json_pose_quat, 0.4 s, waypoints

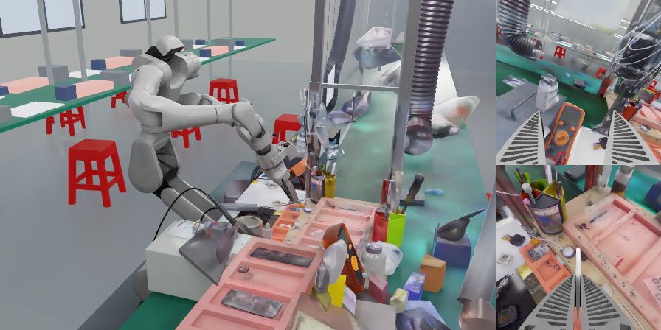R 577 -175 147, 34 38 -86, 75 -67 0, 7. L 358 275 242, 94 3 -35, 15 -94 31, 119. Camera 964 -1731 859, -32 88 -34, 94 34 0
{"right": {"position": [0.577, -0.175, 0.147], "rotation": [0.108, -0.880, -0.394, -0.244], "gripper": 0.007}, "left": {"position": [0.358, 0.275, 0.242], "rotation": [0.084, 0.807, 0.150, 0.564], "gripper": 0.119}}

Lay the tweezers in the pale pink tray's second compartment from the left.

{"right": {"position": [0.681, -0.177, 0.150], "rotation": [0.045, -0.951, -0.166, -0.256], "gripper": 0.001}}
